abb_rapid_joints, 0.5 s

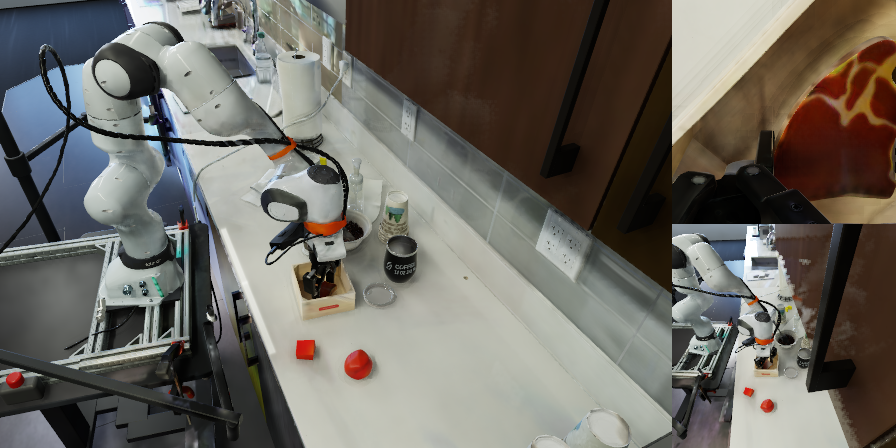R joints -21 7 -5 -141 1 147 16, 427 -215 33, -2 -1 -100, 70 72 -2, 65. Camera 260 -1049 925, 18 76 -63, 97 -23 0
MoveAbsJ [-21.2,6.9,-5.1,-140.9,0.5,147.1,16.5], vmax, fine, tool0;
g_MoveTo 64.7;

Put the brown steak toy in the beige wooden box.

MoveAbsJ [-21.1,6.7,-5.4,-141.4,2.6,148.4,14.2], vmax, fine, tool0;
g_MoveTo 24.3;
